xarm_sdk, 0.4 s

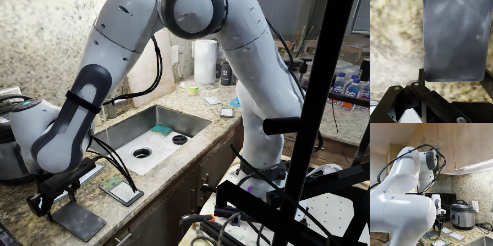R 479 359 9, 0 0 -100, 2 100 0, 75. Camera -89 639 577, 42 -78 -47, -88 -48 0
arm.set_servo_cartesian([478.8, 359.3, 9.1, 180.0, 0.1, 178.8])
arm.set_gripper_position(717)

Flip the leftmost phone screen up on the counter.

arm.set_servo_cartesian([481.9, 356.9, 8.0, 180.0, 0.0, 179.7])
arm.set_gripper_position(579)
